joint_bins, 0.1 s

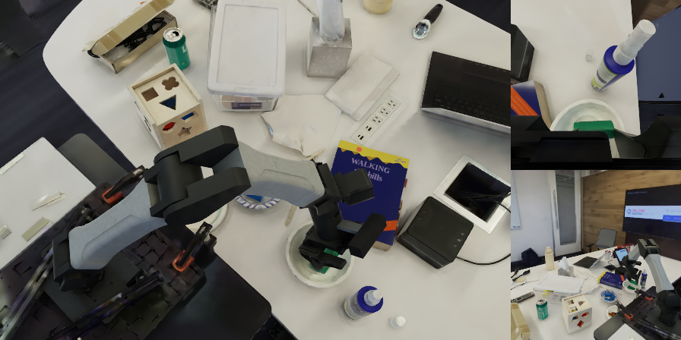R joints -34 142 97 -32 35 48, 351 -320 85, -16 -58 -80, -98 0 20, 60. Camera 86 -343 932, 34 29 -89, 65 -76 0

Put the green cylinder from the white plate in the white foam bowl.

128 127 127 129 128 128 172
